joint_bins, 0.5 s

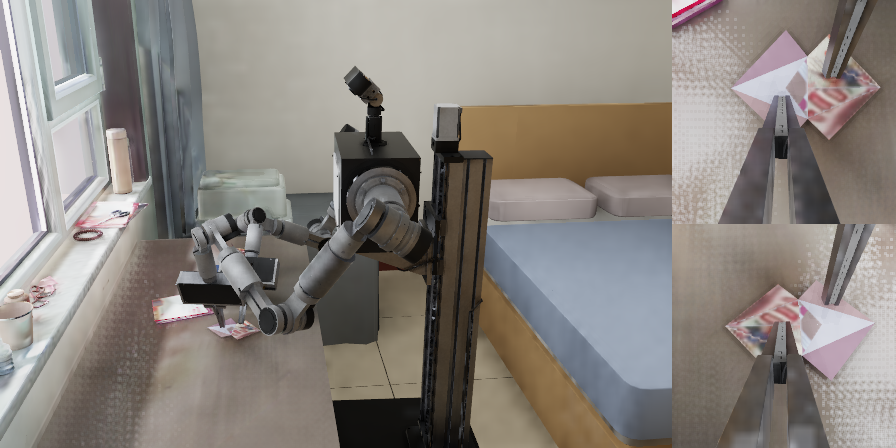R joints 122 -87 -113 -89 51 87 -47, 429 -9 25, 13 69 -71, 99 -17 1, 0. L joints -123 -104 137 -86 -33 101 39, 477 22 31, -8 -37 -93, -99 16 1, 0. Torso joints 533. Base. Camera 261 1519 850, -5 -94 -34, -100 6 0

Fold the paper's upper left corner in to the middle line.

132 128 130 128 128 131 129 0 123 129 138 119 133 150 116 0 128 128 128 128
